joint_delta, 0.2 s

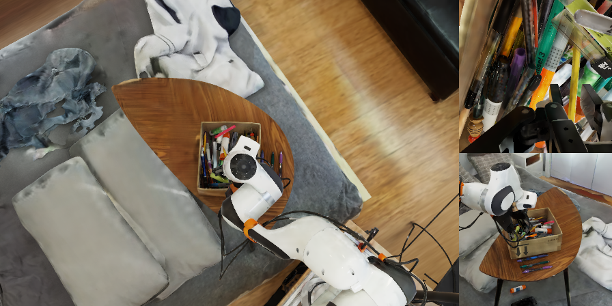R joints -5 -11 -6 -139 -9 143 25, 514 -112 82, 21 -13 -97, 48 88 -1, 19. Camera 298 149 1503, 17 -19 -97, -74 -67 0

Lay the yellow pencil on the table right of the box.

R502505503512519488484499
